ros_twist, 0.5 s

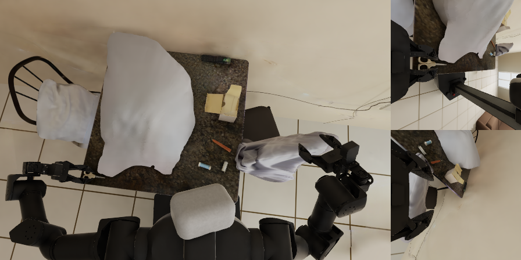R 375 -438 241, 74 33 -59, 39 -92 -3, 92. L 239 498 29, -7 -70 -71, -99 11 -1, 25. Camera 131 11 1278, 26 0 -97, 1 -100 0

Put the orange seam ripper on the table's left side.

right_twist: {linear: {x: 0.000, y: 0.000, z: 0.000}, angular: {x: 0.00, y: 0.00, z: 0.00}}
right_gripper: {position: 0.092}
left_twist: {linear: {x: 0.057, y: -0.182, z: 0.160}, angular: {x: -0.08, y: 0.02, z: -0.13}}
left_gripper: {position: 0.047}
